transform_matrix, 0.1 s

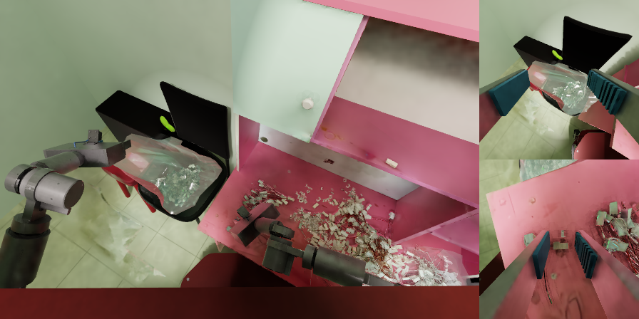R 320 -10 36, 38 33 -86, 66 -75 0, 31. L 468 373 291, 74 0 -67, 1 -100 1, 74. Base. Camera 60 -1 846, 54 -1 -84, -1 -100 0
right matrix: 0.651 0.658 0.379 0.320 0.566 -0.753 0.334 -0.010 0.505 -0.003 -0.863 0.036; gripper: 0.031
left matrix: 0.669 0.010 0.743 0.468 0.014 -1.000 0.001 0.373 0.743 0.010 -0.669 0.291; gripper: 0.074
base: 0.000 0.000 0.000

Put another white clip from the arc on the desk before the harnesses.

right matrix: 0.655 0.654 0.379 0.333 0.560 -0.756 0.339 -0.040 0.508 -0.010 -0.861 0.061; gripper: 0.022
left matrix: 0.669 0.010 0.743 0.468 0.014 -1.000 0.002 0.373 0.743 0.009 -0.669 0.291
